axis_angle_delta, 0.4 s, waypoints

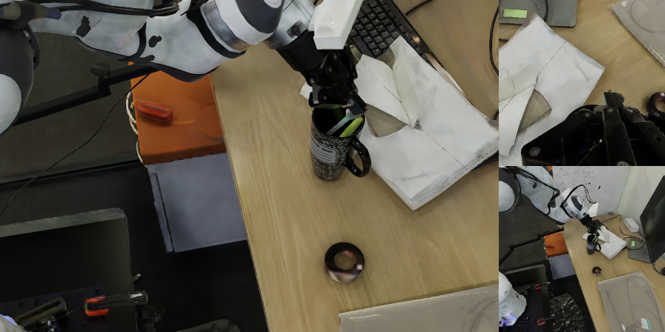R 595 249 215, 57 -36 -73, -52 -86 2, 3. Camera 318 -324 1011, 10 53 -84, 98 -19 0

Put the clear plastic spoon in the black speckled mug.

position: 0.7 0.3 -2.6; rotation: 0.87 -0.49 0.08 1.0; gripper: 0.0
